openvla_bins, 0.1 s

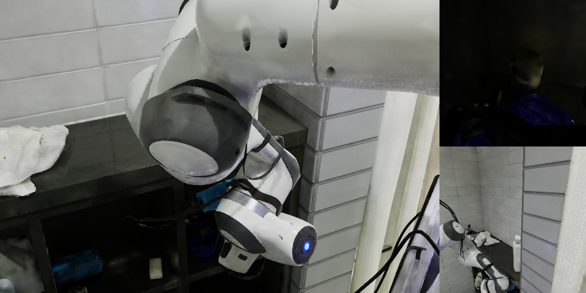R -43 148 1100, -56 -6 83, 80 -31 52, 88. Camera 738, 0 -86 -51

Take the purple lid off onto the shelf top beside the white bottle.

128 128 128 128 128 128 255
